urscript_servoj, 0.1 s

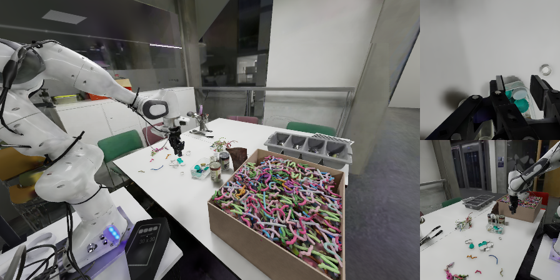R joints -33 -23 31 -149 14 128 -8, 405 -13 243, -2 -2 -100, 6 100 -2, 34. Camera 6 -647 641, 66 63 -41, 66 -74 -7
servoj([-0.5709, -0.3967, 0.5446, -2.5961, 0.2407, 2.2293, -0.1384])
rq_move(155)

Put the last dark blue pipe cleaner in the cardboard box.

servoj([-0.4754, -0.3654, 0.6871, -2.5961, 0.3167, 2.2934, 0.1027])
rq_move(157)
